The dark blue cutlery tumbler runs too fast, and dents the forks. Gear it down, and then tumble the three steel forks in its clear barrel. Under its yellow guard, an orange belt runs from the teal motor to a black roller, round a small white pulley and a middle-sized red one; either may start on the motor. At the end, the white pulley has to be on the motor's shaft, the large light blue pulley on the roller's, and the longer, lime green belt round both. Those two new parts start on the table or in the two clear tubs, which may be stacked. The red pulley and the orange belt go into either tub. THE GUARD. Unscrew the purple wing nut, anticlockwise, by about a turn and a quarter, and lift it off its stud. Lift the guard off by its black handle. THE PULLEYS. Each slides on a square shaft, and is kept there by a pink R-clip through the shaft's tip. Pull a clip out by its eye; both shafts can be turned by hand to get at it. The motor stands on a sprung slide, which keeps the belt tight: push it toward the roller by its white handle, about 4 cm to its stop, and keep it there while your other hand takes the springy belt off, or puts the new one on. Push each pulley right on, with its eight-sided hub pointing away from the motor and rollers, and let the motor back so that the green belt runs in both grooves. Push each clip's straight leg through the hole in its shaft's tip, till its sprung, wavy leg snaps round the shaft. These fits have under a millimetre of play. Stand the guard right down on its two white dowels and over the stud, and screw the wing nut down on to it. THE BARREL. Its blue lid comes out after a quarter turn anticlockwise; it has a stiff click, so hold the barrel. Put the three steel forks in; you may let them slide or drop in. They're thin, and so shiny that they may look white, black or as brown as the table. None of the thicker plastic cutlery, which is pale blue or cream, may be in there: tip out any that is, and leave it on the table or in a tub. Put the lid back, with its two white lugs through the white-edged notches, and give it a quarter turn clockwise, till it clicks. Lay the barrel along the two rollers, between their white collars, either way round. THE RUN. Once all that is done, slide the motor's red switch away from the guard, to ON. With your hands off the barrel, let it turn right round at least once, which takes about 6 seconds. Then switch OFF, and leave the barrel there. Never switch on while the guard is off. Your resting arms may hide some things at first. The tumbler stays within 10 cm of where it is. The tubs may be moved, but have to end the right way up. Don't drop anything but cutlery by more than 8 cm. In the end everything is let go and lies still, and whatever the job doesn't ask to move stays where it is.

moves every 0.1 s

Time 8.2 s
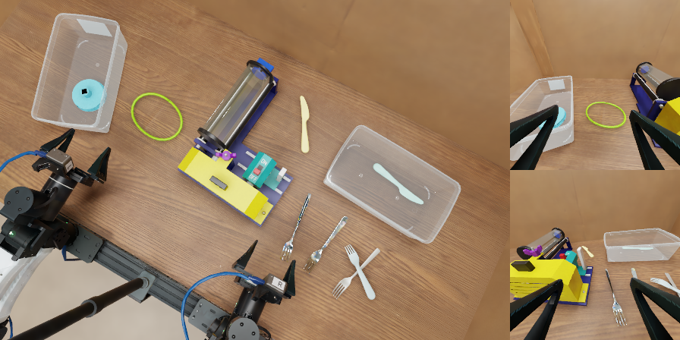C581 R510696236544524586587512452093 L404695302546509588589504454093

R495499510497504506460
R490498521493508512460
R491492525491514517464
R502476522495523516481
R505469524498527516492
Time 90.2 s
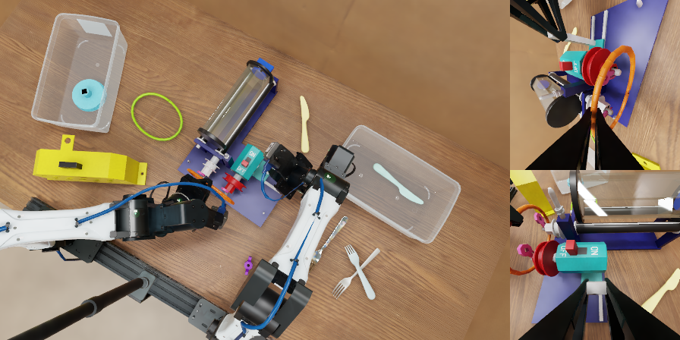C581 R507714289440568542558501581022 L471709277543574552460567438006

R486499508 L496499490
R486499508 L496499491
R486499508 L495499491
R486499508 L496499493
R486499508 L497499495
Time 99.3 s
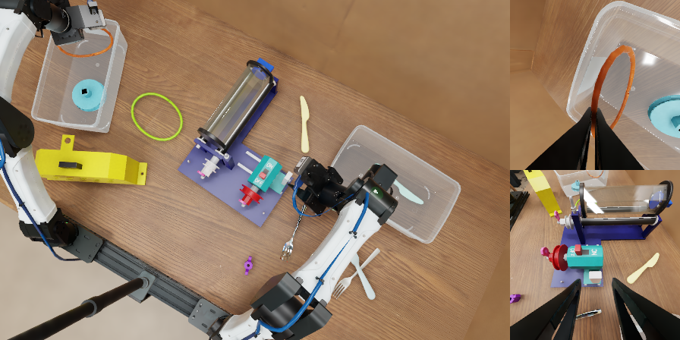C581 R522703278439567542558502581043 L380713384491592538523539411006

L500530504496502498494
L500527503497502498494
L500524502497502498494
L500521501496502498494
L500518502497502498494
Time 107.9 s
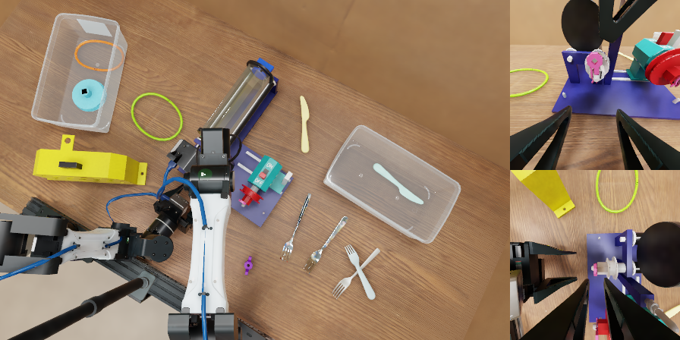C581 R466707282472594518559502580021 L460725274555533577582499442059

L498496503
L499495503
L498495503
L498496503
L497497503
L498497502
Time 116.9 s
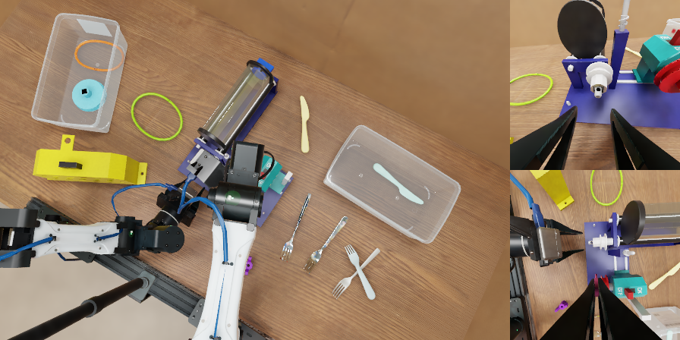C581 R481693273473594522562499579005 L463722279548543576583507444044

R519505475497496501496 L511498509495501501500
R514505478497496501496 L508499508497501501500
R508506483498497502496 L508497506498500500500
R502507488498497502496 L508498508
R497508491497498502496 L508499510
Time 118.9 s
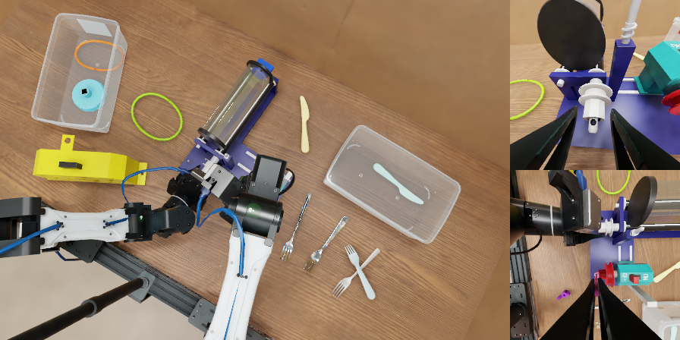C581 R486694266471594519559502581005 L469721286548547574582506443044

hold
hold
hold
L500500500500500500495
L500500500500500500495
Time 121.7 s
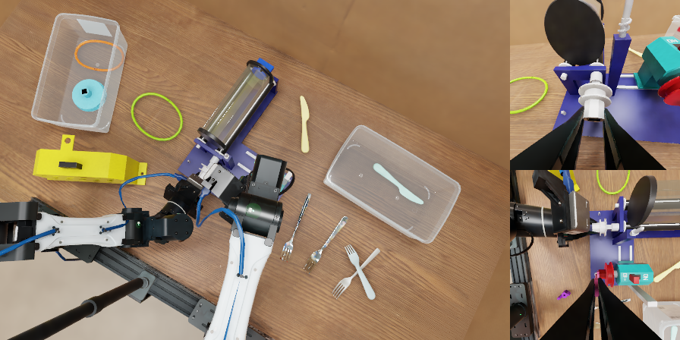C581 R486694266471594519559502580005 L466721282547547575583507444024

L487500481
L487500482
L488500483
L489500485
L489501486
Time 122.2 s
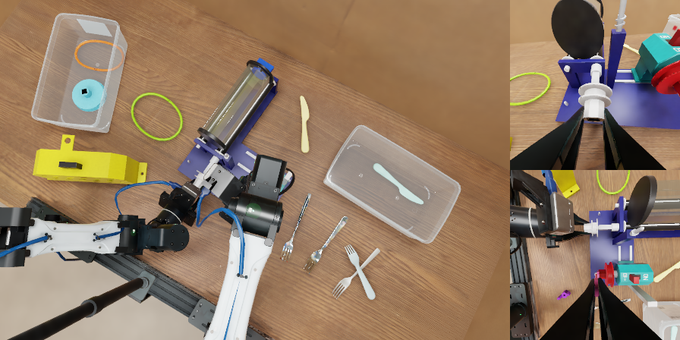C581 R486694266471594519559502580005 L464721278547547575583507444024

L489501486
L489501486
L490501488
L491500492
L490501496
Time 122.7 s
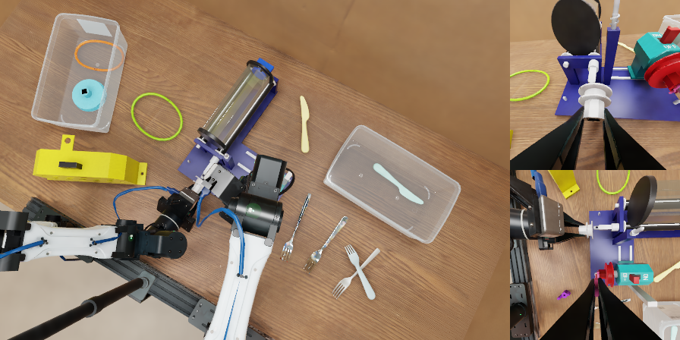C581 R486694266471594519559502580005 L463721275548547574582505443024

L490501497
L490502497
L490501497
L493500498
L496499500
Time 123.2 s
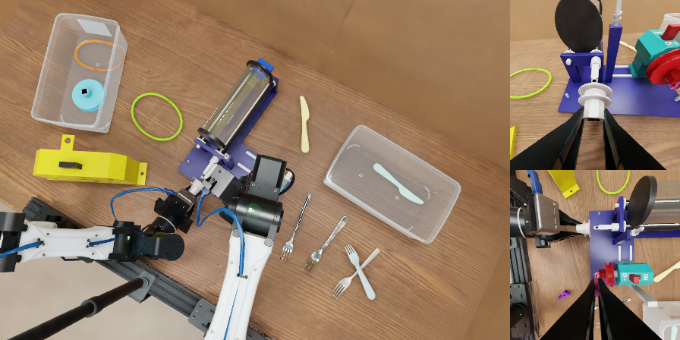C581 R486694266471594519559502580005 L461721274548547574582505443024

L498500500
hold
hold
hold
L500500500500500501506
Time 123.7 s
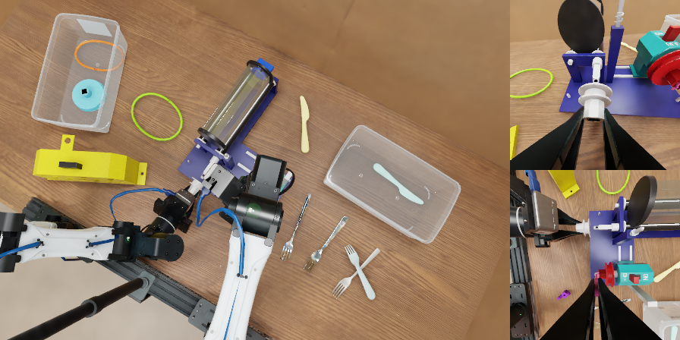C581 R486694266471594519559502580005 L460721274547547575582506444024

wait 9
L502499500
L502499500
L502499500
L502499500
L502499500
hold
L502499500
hold
hold
hold
hold
R513500499 L493501490498501501500
R525500498 L486501480497501502500
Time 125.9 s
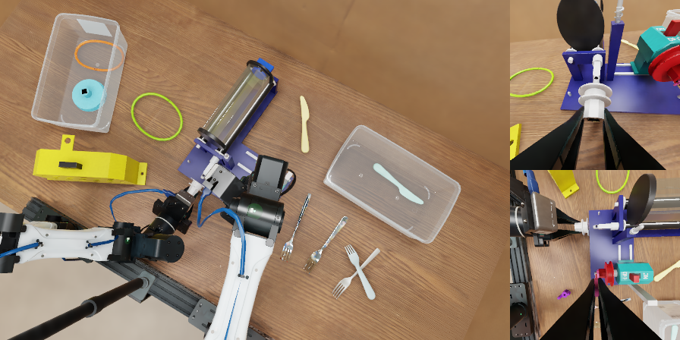C581 R488694265471594519561503580005 L459722272547549574582509443024

R535500498 L484500480491502507500
R537498501502497499496 L486499487486501509500
R524493506504496499496 L492498490482501509500
R512491508506495499496 L495501487479503510500
R504491507505496499496 L492504487478503512500
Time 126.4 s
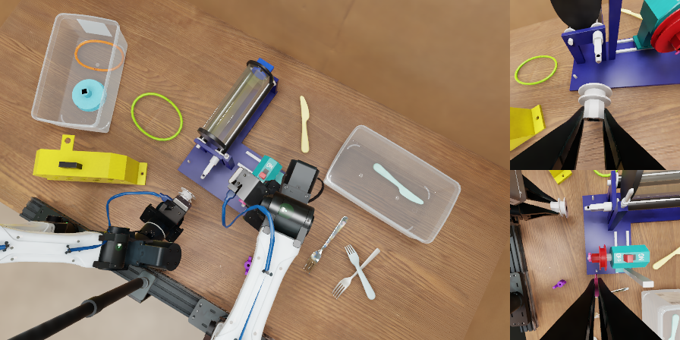C581 R498696263472594517561504579005 L452722267537568564577516438024

R502491507504497500496 L491506486477503513500
R502491507504497500496 L491506485477504513500
R502491507504498500496 L491506485476504514500
R501494506503499500496 L490505484477505515500
R501497503 L491505483477506516500
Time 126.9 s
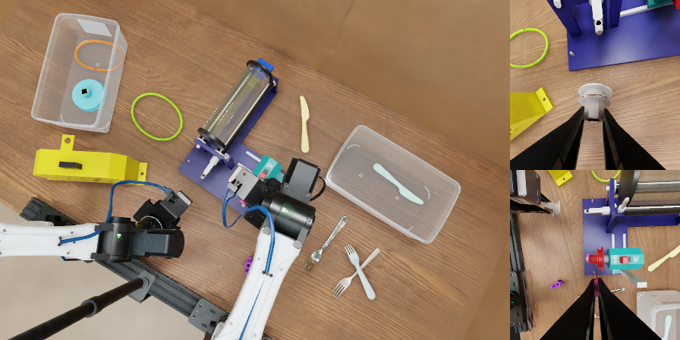C581 R499694265471594520560501580005 L447722262521588543572515432024

L490507482477507517500
L488511483477507518500
L487512482477507519500
L486510482477508519500
L487509481476508519500
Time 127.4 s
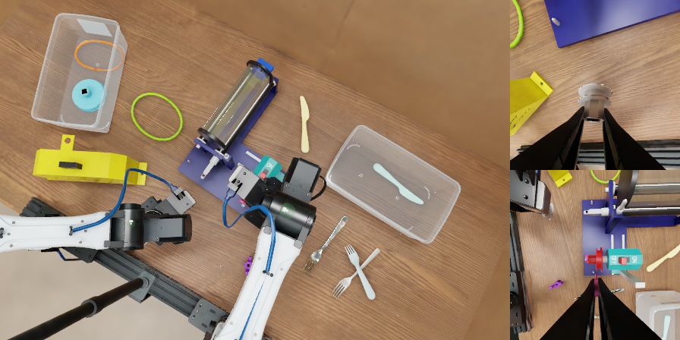C581 R499694265471594520559501580005 L442722258500598519564514425024

L487508482476507519500
L488508482476507518500
L487508481476507518500
L486507481476507518500
L486506481476506518500
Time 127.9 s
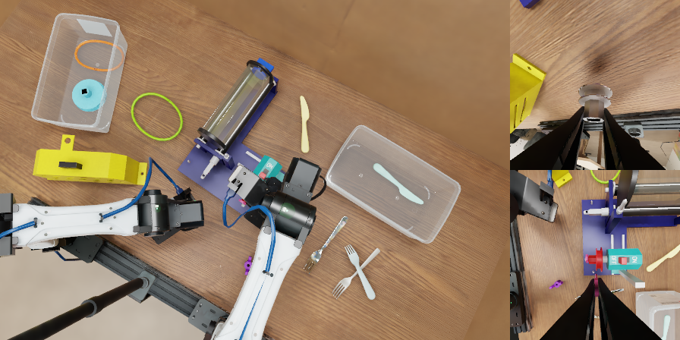C581 R499694265471594520559501580005 L437723253474597496555511417024

L487507482476505517500
L487509482476505517500
L490515486481504512500
L494518490486502507500
L496517493490500504500
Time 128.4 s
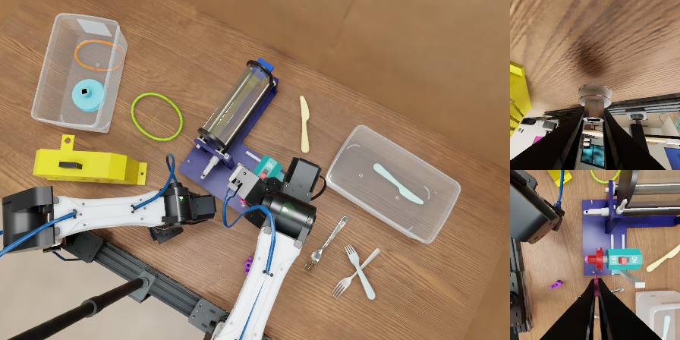C581 R499694265471594520559501580005 L434727249459589481549504413024

L495513494492499503500
L493513494494499504500
L491514495494499504500
L489516495494499505500
L487516494494499506500
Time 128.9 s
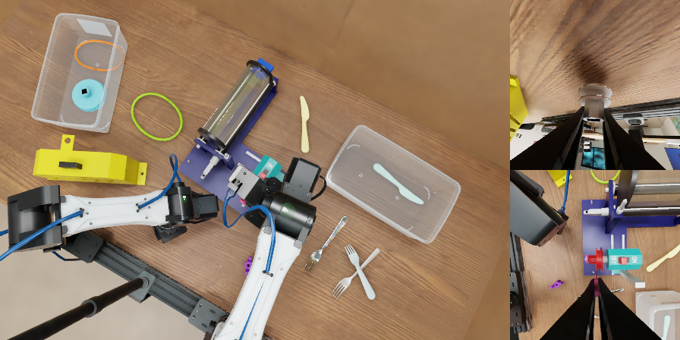C581 R499694265471594520559501580005 L436730249461590480549501413024

L485517494494499507500
L485516494495498507500
L485513494495498507500
L485510495495498506500
L486509495495498506500
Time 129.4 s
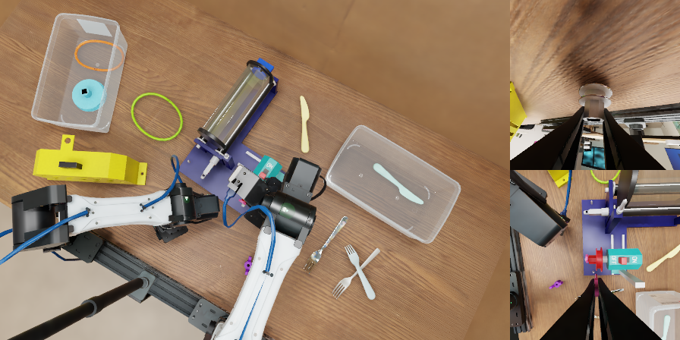C581 R499694265471594520559501580005 L436732249461590480549501413024

L485508495495498506500
L486508495495498506500
L486508495495498506500
L489506496495499505500
L493503496497500503500
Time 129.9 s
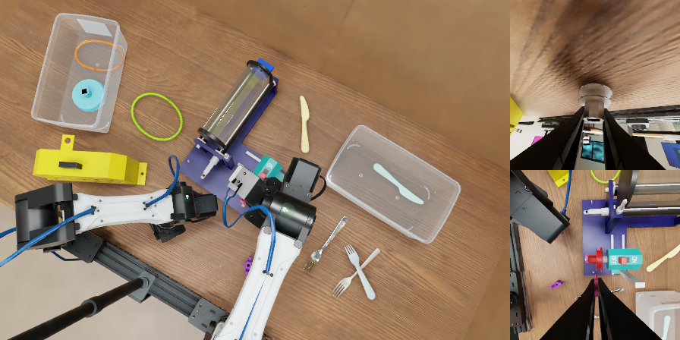C581 R499694265471594520559501580005 L433734248457587476550501413024

L497501498
L498500499
hold
hold
hold
hold
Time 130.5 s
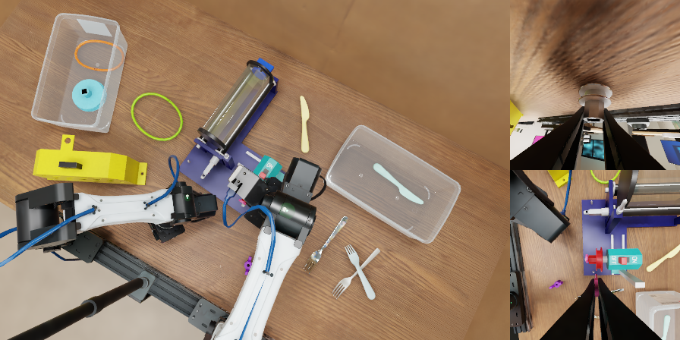C581 R499694265471594520559501580005 L433734248457587475550500413024

L499500500500500501521
L499500500500500501521
L500500500500500500511
hold
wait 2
L501488499
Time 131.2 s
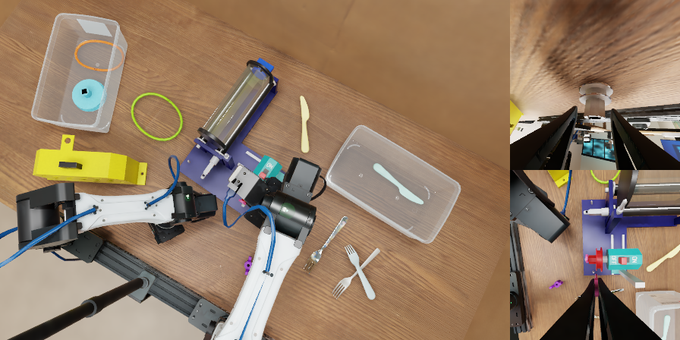C581 R499694265471594520559501580005 L432734248455586475550501413044

L501477499
L503468501
L511462504502499493500
L503456515505497486500
L493454526508495483500
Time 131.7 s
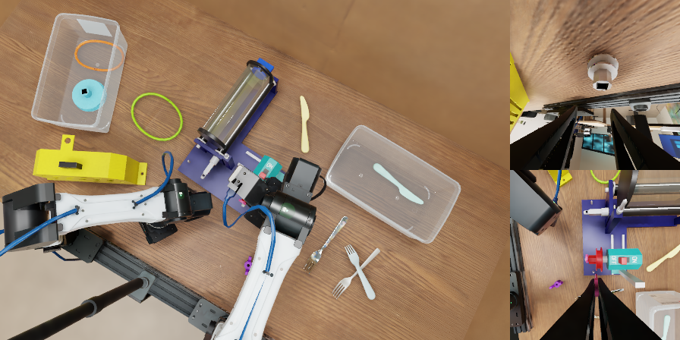C581 R499694265471594520559501580005 L429723249455585474551501414044

L478453536511493482500
L467458541513493484500
L462462544514493485500
L461463545515494486500
L464470542514496489500
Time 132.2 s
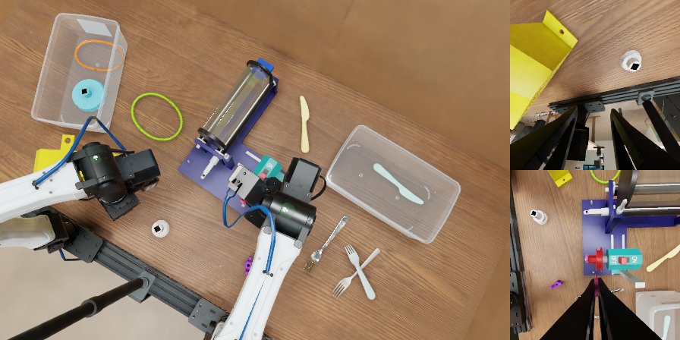C581 R499694265471594520559501580005 L416706265480596480565498424044

L469476538512498491500
L471481536510499494500
L480487524508501496500
L482488526508501496500
L480488532507500496500
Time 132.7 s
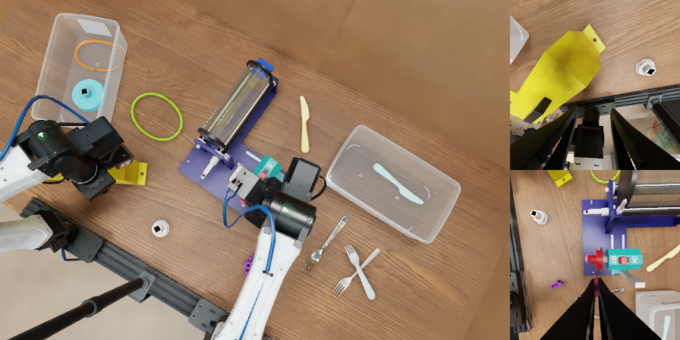C581 R499694265471594520559501580005 L407701276488598485570498428044

L476487539508498496500
L485487530508501496500
L488488533508502497500
L487490539508501497500
L483492546508499498500
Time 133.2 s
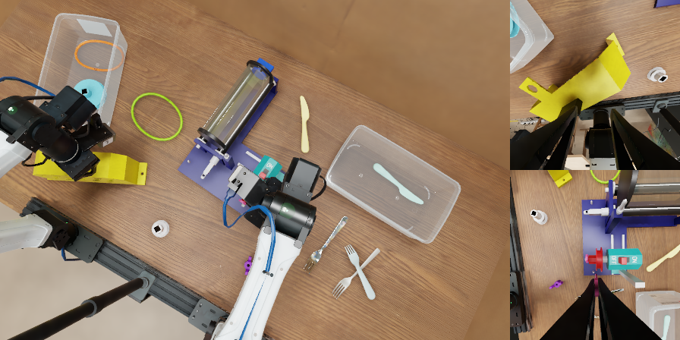C581 R499694265471594520559501580005 L399700287492599486574497433044

L488494535507501499500
L489496535506501501500
L488498540505500501500
L485501549505498502500
L489499537505500502500
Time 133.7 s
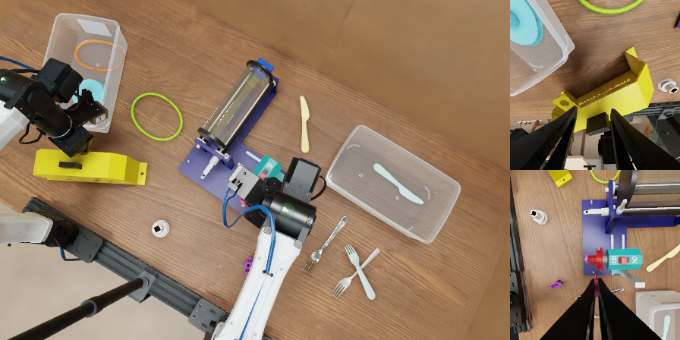C581 R499694265471594520559501580005 L394703300492599485577496436044

L489499536505500503500
L488500541505499503500
L484503549505498504500
L488501537505499503500
L488500536505499503500
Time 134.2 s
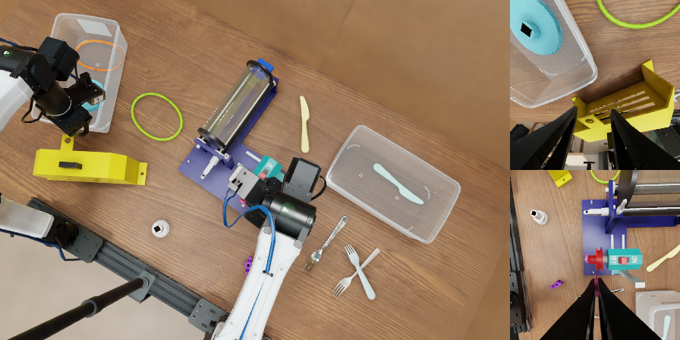C581 R499694265471594520559501580005 L390706312490598483579497439044

L487500541505498504500
L483504548504497505500
L486502535503498504500
L486501536504498504500
L485500541505498504500
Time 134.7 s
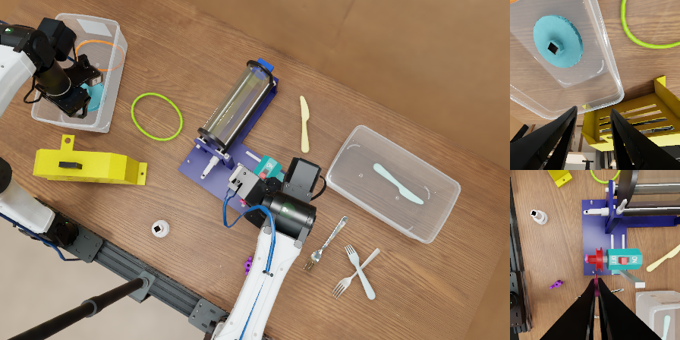C581 R499694265471594520559501580005 L386710326488598483582499442044

L482503547503497505500
L485502533502498505500
L485503533503498505500
L484502537503498505500
L482504543503497505500
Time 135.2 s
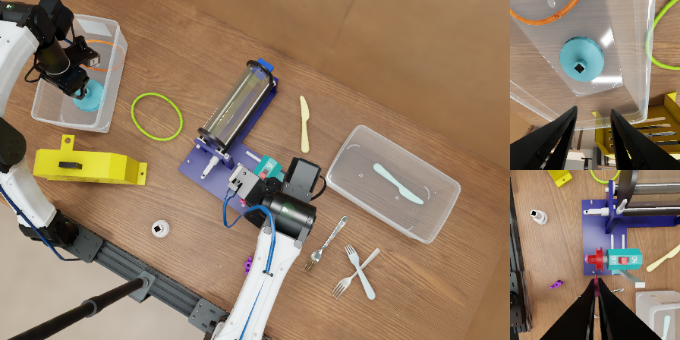C581 R499694265471594520559501580005 L382714339486597480584501446044

L484505533502498505500
L488509523501499504500
L492510517501500503500
L493512515501500503500
L493508512501500503500
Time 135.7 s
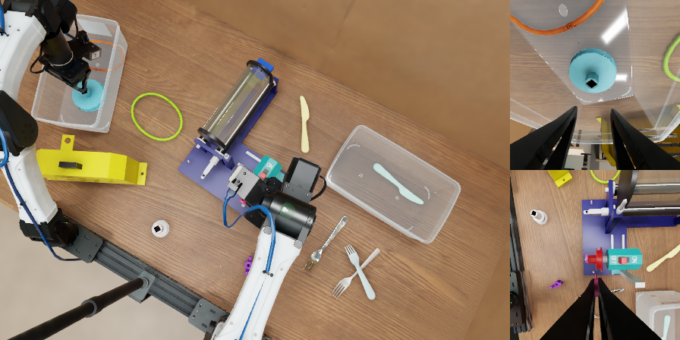C581 R499694265471594520559501580005 L379720345485596475585500448044

L493506511502500503500
L494504510502500503500
L494505510502500503500
L495506510502500503500
L495506510502500502500
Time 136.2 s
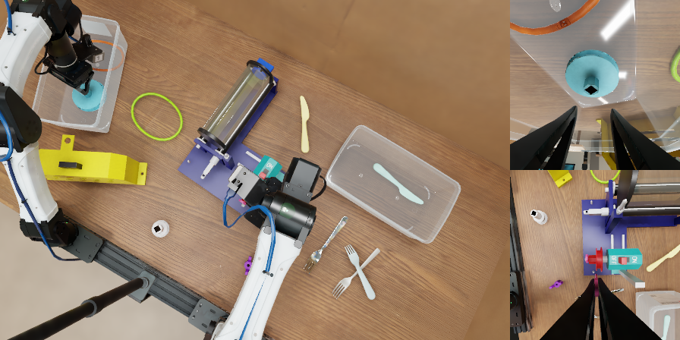C581 R499694265471594520559501580005 L379724345484595472585499448044

L495505510503500502500
L495504510503500502500
L495502510503500502500
L495501509503501502500
L495500510504501502500
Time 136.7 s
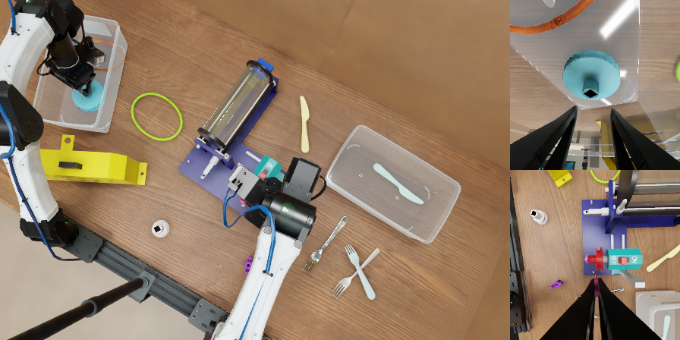C581 R499694265471594520559501580005 L379726345484594470585498448044

L495498510504501502500
L495498509504500502500
L495498510504500502500
L496498508503500502500
L497498506
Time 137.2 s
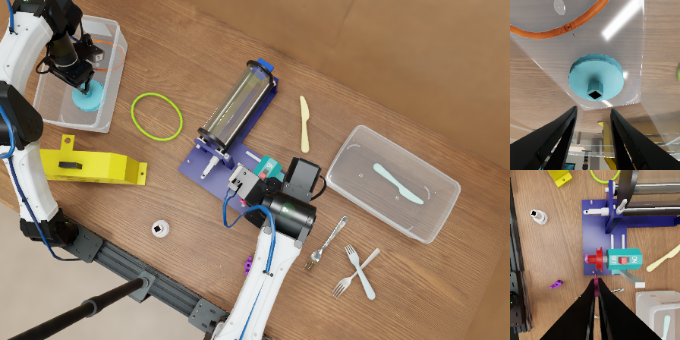C581 R499694265471594520559501580005 L378726346483595473585500448044

L499499503
hold
hold
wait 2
L501508499499500499500
L500514498497500498500
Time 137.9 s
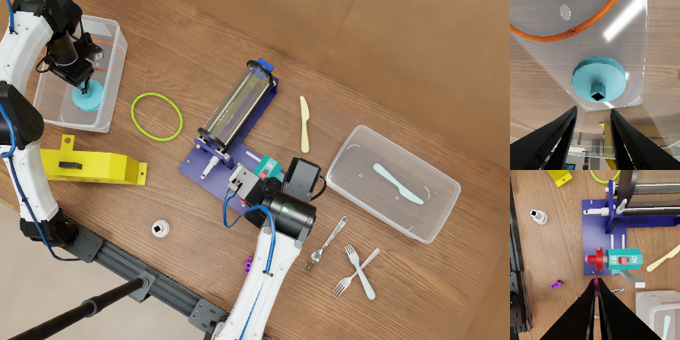C581 R499694265471594520559501580005 L378726348482595474585502447044

L500518495495500498500
L500515493495500498500
L502513494496500498500
L503511494497500497500
L503513493497500498500
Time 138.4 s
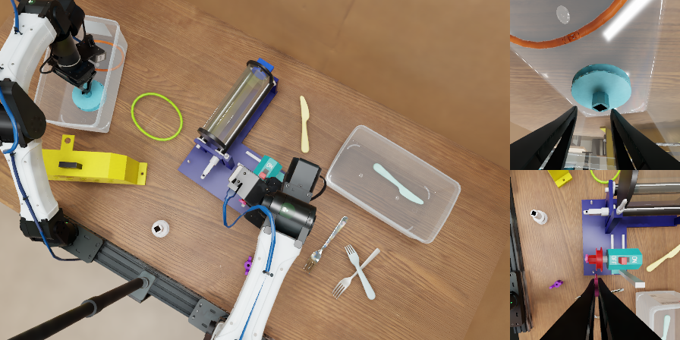C581 R499694265471594520559501580005 L377730349482595474585501447044

L502515491496500498500
L502515489495500498500
L502515489495500498500
L502513489495500498500
L502510489495500498500
